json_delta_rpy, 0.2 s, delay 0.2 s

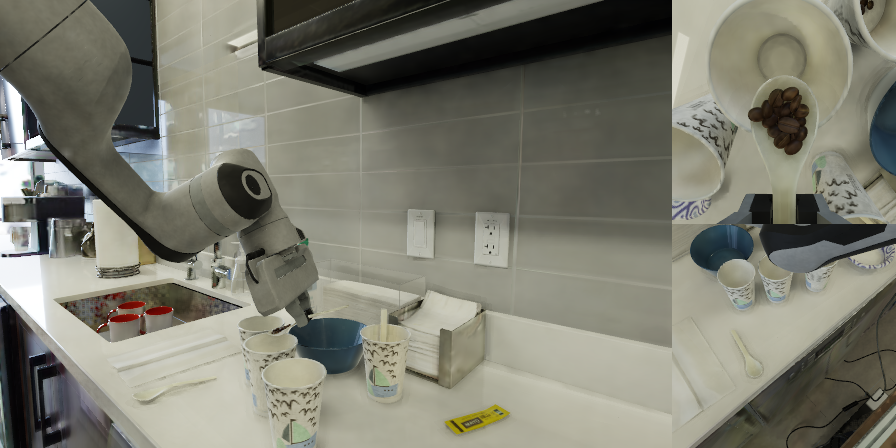R 595 23 161, 20 -38 -90, 88 48 -1, 12. Camera 180 -421 367, 74 67 -9, 67 -74 0

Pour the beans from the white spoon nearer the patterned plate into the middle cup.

{"arm": {"position": {"x": -3.7, "y": 7.1, "z": 5.1}, "rotation": {"roll": -8.5, "pitch": -4.7, "yaw": 0.3}, "grip": 0.11}}
